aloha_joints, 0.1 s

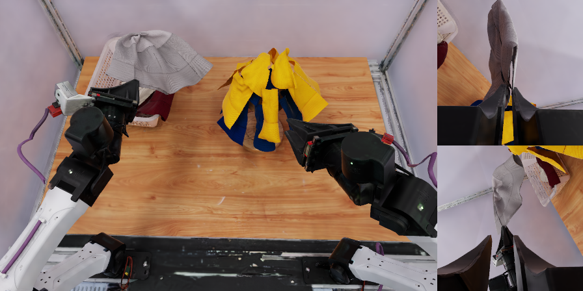R joints 51 46 71 -45 29 110, 207 -135 391, 89 34 -31, -35 6 -94, 25. L joints -25 51 55 -3 -29 -61, 325 219 382, 100 8 0, 3 -47 88, 7. Camera -161 -6 962, 50 3 -87, 3 -100 -2
[-0.439, 0.887, 0.952, -0.056, -0.512, -1.068, 0.08, 0.894, 0.802, 1.234, -0.784, 0.506, 1.918, 0.29]

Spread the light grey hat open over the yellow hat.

[-0.517, 0.859, 0.879, 0.021, -0.732, -1.348, 0.05, 0.894, 0.802, 1.234, -0.784, 0.506, 1.918, 0.30]
